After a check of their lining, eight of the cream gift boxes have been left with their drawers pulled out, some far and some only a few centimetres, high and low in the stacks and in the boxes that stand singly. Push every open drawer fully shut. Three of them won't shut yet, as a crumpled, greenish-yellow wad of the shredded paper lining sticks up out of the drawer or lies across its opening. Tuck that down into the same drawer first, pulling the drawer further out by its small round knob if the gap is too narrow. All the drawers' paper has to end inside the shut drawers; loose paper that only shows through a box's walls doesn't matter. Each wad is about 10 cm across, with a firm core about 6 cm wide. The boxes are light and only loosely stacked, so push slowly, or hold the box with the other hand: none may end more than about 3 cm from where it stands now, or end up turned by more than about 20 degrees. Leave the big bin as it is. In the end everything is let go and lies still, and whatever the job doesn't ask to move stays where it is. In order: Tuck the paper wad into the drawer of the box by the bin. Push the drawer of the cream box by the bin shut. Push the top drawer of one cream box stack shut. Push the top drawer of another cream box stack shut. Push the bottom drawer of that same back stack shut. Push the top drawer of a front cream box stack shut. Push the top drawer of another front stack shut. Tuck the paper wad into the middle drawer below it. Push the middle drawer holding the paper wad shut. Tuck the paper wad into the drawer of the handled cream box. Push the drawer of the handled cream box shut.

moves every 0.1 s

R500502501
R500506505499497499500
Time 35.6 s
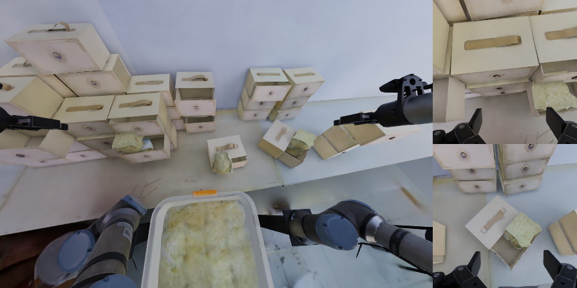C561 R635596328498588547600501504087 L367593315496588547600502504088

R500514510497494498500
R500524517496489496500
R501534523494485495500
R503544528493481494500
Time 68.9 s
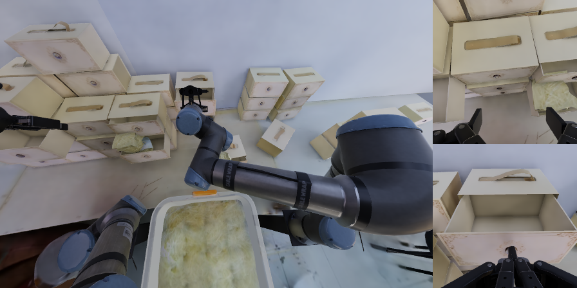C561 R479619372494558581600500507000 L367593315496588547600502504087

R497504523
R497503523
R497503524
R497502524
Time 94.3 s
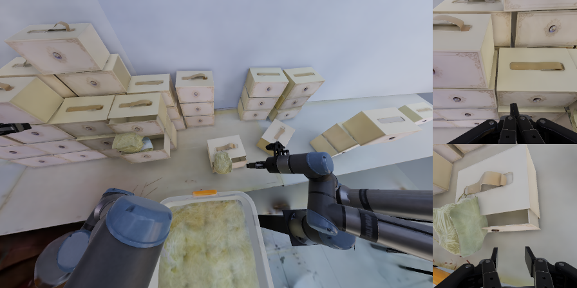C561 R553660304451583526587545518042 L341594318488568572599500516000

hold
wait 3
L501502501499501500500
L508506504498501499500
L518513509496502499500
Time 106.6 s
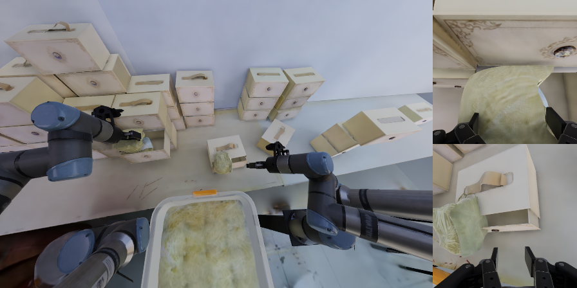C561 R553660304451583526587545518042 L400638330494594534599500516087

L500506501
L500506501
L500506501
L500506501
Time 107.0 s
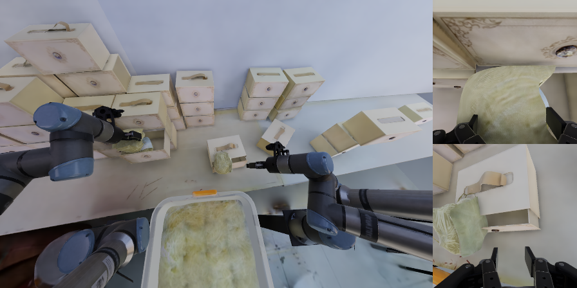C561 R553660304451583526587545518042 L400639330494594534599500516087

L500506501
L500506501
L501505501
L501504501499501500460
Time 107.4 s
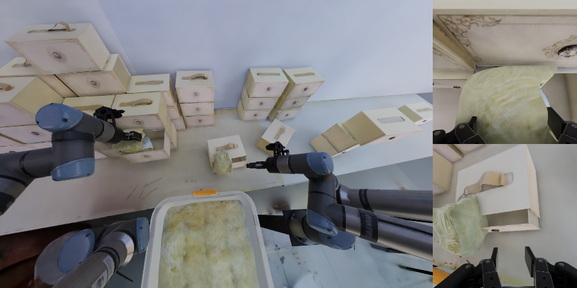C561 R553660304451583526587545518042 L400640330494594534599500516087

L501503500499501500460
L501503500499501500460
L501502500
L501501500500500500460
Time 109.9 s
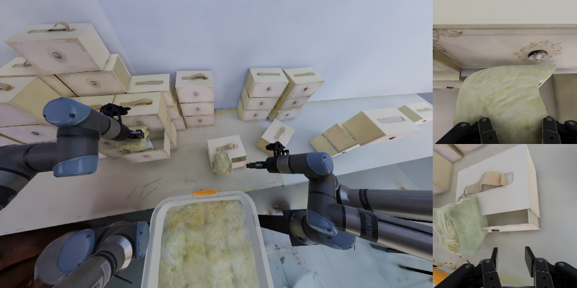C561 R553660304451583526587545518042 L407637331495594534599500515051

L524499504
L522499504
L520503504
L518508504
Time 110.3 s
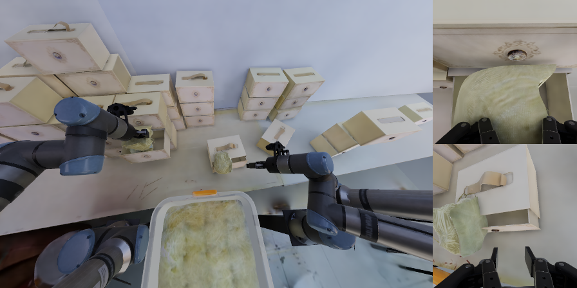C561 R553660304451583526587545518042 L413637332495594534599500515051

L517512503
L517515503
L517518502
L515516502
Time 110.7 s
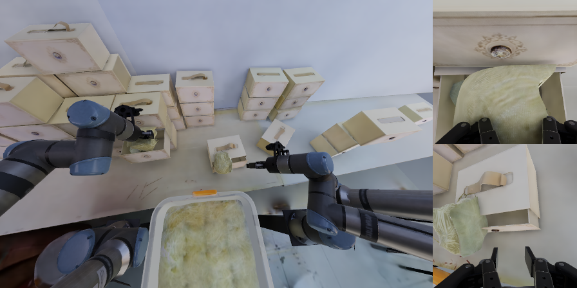C561 R553660304451583526587545518042 L417640333494594534599500515051

L510518501
L506519501
L503521500
L502521500
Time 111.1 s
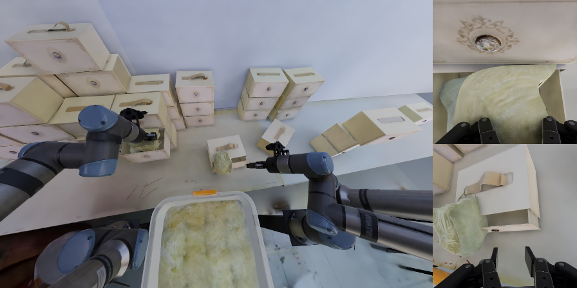C561 R553660304451583526587545518042 L419644333495594534599500515051

L501520500
L500519500
L500517500
L500515500
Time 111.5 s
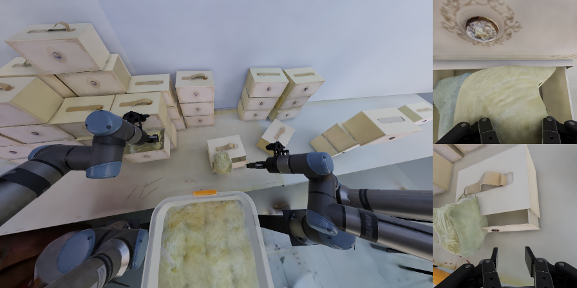C561 R553660304451583526587545518042 L419649333494594534599500515051

L500514500
L500512499
L500511499
L500510499
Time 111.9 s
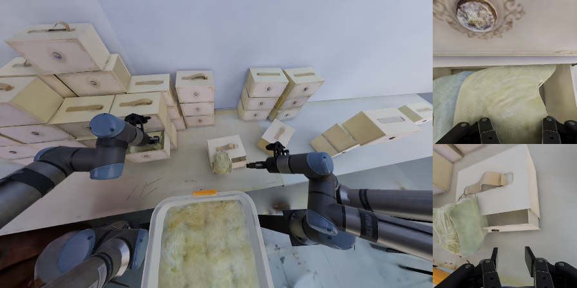C561 R553660304451583526587545518042 L419652333494594534599500515051

L500509500
L500509500
L500508500
L500507500
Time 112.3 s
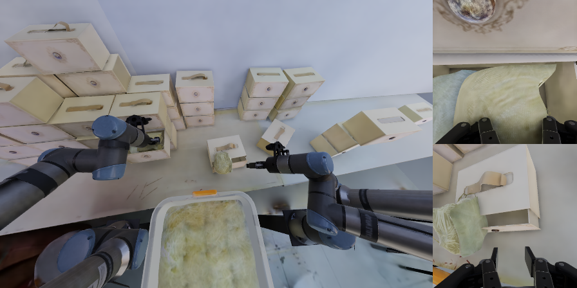C561 R553660304451583526587545518042 L419654333495594534599500515051

L500507500
L500506500
L500505499
L500505499
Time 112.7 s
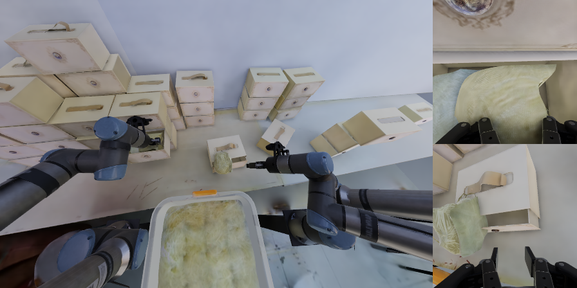C561 R553660304451583526587545518042 L419655333494594534599500515051

L500505499
L500505500
L500505500
L500505500
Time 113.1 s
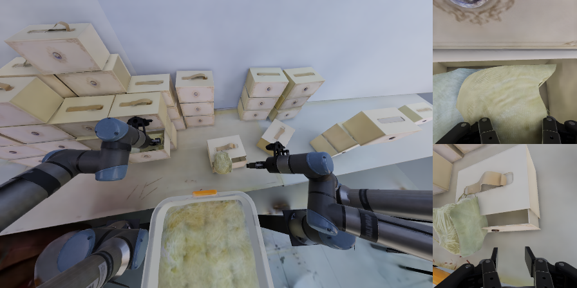C561 R553660304451583526587545518042 L419656333495594534599500515051

L500505500
L500505499
L500504499
L500504499
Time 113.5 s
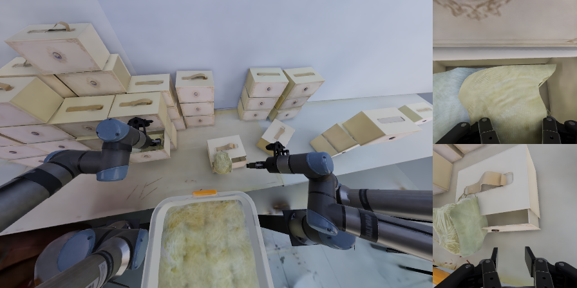C561 R553660304451583526587545518042 L419657333495594534599500515051

L500503500
L500502500
hold
hold
hold
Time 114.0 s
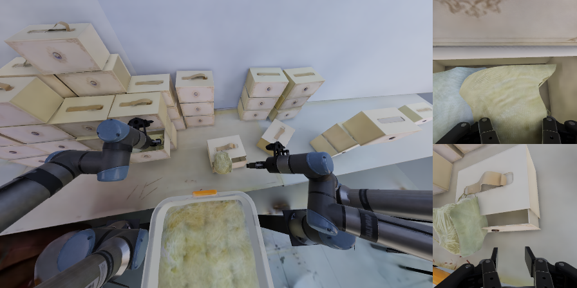C561 R553660304451583526587545518042 L419658333494594534599500515051

L500500500500500500514
L500500500500500500512
L500500500500500500512
L500500500500500500512
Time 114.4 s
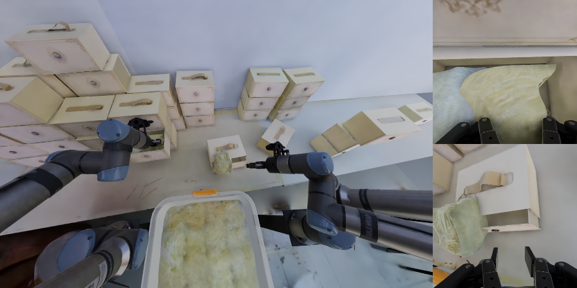C561 R553660304451583526587545518042 L419658333494594534599500515057

L500500500500500500512
hold
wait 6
L500482498
L500464496
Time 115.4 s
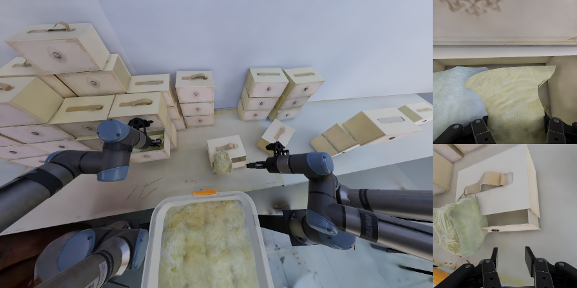C561 R553660304451583526587545518042 L419657333494594534599500515063

L501445489504500500460
L501432483507500501460
L501436471515500502460
L500443462522500504490
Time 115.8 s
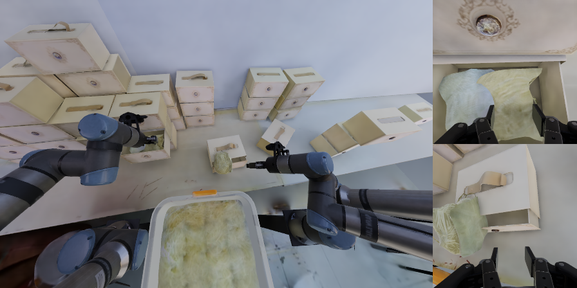C561 R553660304451583526587545518042 L419643329494592539599500515048

L500452455528500505460
L500459451531500506460
L500464451531500505474
L500467452531500505477
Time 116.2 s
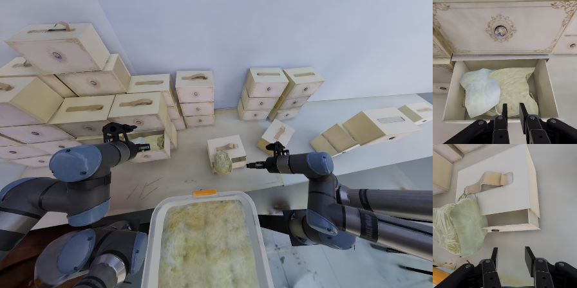C561 R553660304451583526587545518042 L419633318491580560599500515015

L500476464523500504480
L499484476516500502490
L499491487509500501500
L499495493504500500500
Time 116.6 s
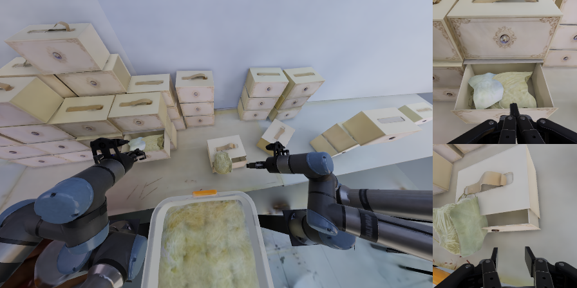C561 R553660304451583526587545518042 L419628311489569571599500515000

L500497497
L500498499
hold
hold
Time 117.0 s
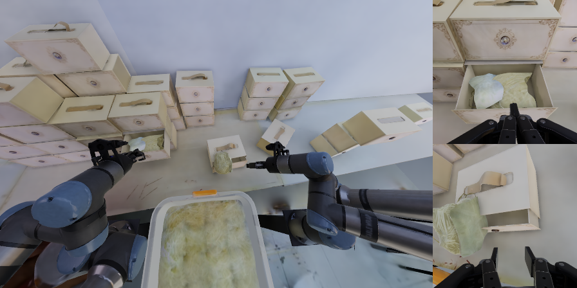C561 R553660304451583526587545518042 L419627310489568572599500515000

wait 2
L498514500
L494544498
L489573492
L488579489
L490563489
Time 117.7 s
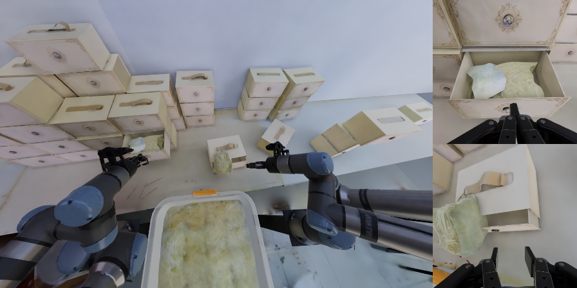C561 R553660304451583526587545518042 L417641309489568572599500515000

L493542491
L496523494
L498512497
L499506498
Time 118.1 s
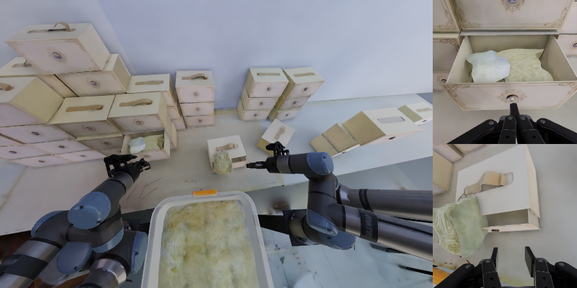C561 R553660304451583526587545518042 L416648308489568572599500515000

L500503499
hold
hold
hold
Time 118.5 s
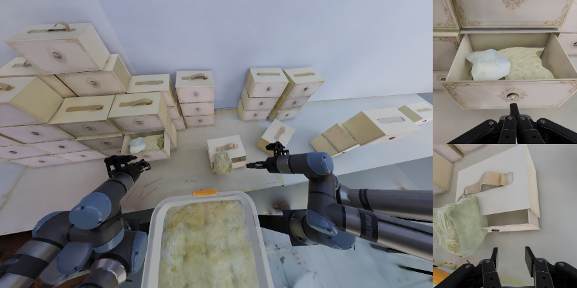C561 R553660304451583526587545518042 L415649308489568572599500515000

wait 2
L498499506
L497499512
L496499518
L495499521
L495499523
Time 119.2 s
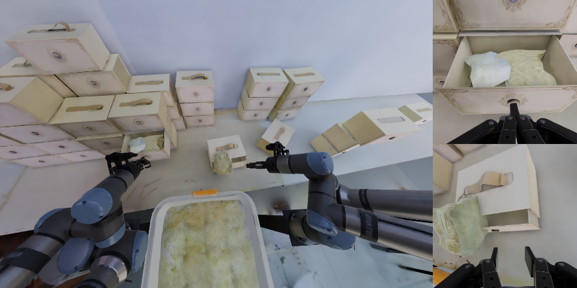C561 R553660304451583526587545518042 L415649311489569572599500515000

L495499524
L495499524
L496499522
L496499523501499500500
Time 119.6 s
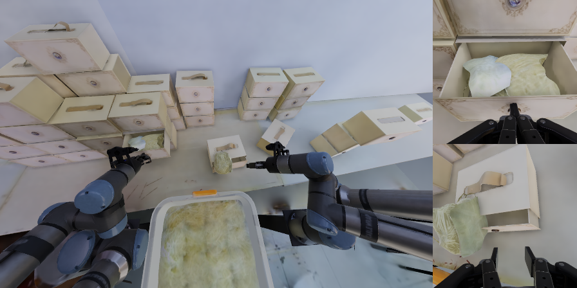C561 R553660304451583526587545518042 L414649316489569572599500515000

L495499523
L495499524
L495499522
L495499523
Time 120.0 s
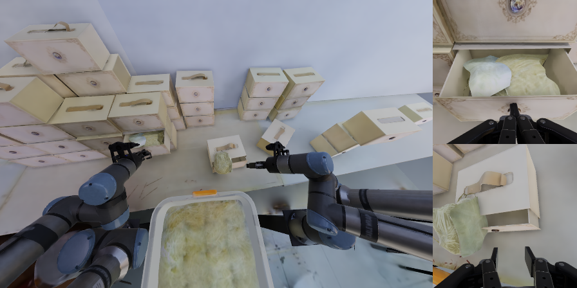C561 R553660304451583526587545518042 L413649322489568572599500516000

L495499523
L495499524
L496499522
L496499522
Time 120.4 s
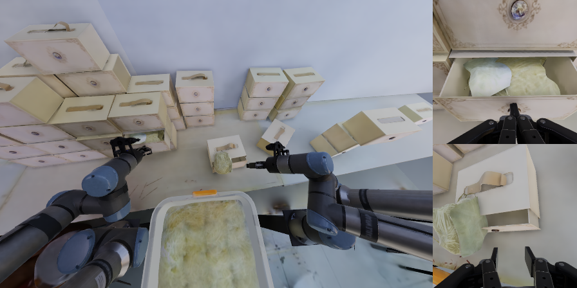C561 R553660304451583526587545518042 L412649327489568572599500516000

L496499523
L495499524
L495499522
L495499523
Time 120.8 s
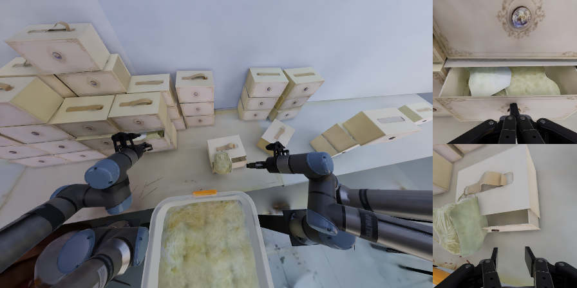C561 R553660304451583526587545518042 L411649332489568572599500516000

L495499523
L495499524
L496499522
L495499523
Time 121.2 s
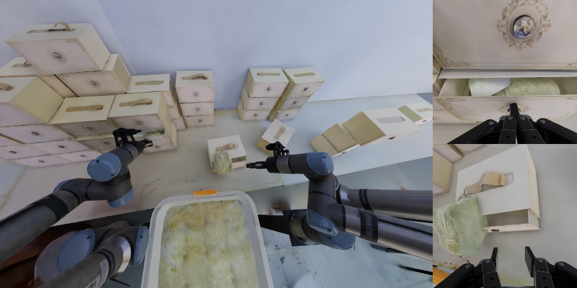C561 R553660304451583526587545518042 L410649338489568572599500516000

L495498523
L496498520
L496498518
L497497515
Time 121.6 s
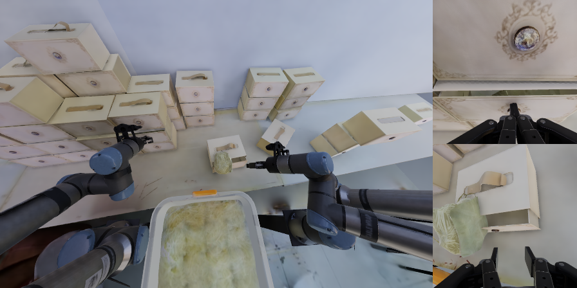C561 R553660304451583526587545518042 L410649342489568572599500516000

L497497513
L497497512
L498497509
L498498507
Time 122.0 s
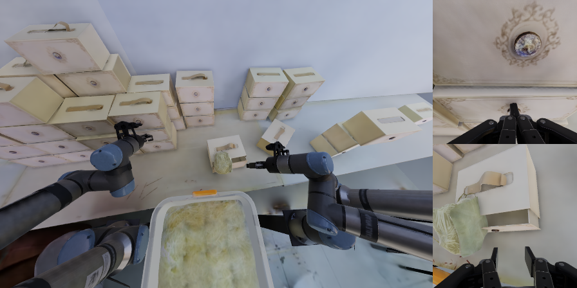C561 R553660304451583526587545518042 L409649345489568572599500516000

L502497499500500501540
L505496493499501501540
L509494487499502501540
L511493484498503501540
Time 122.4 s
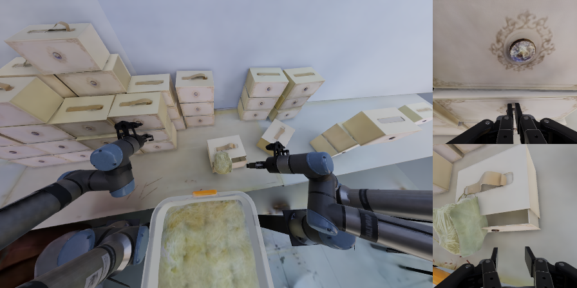C561 R553660304451583526587545518042 L410648344489568572599500515015

L523486484496508503540
L535479485493513505540
L546472487491518506540
L553466489489521507540
